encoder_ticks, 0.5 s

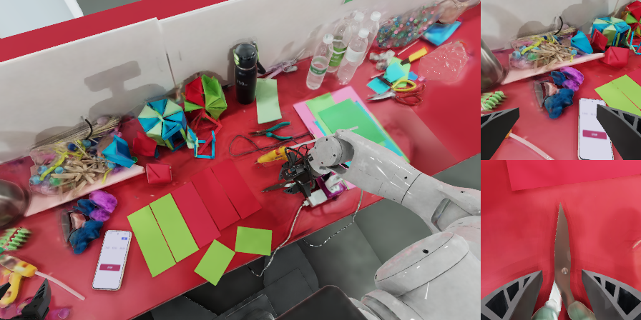R joints 87 33 -111 -91 -6 9 55, 344 -289 14, 18 40 -90, 98 -18 12, 38. L joints 104 -74 -140 -114 16 36 -83, 359 402 222, 74 -33 -59, -41 -91 0, 90. Camera 114 7 892, 39 -21 -90, -48 -88 0
3037,2419,780,1009,1982,2153,2679,38,3233,1207,456,756,2228,2456,1108,90

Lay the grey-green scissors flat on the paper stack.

3037,2420,780,1011,1981,2153,2680,0,3233,1207,456,756,2228,2456,1108,90
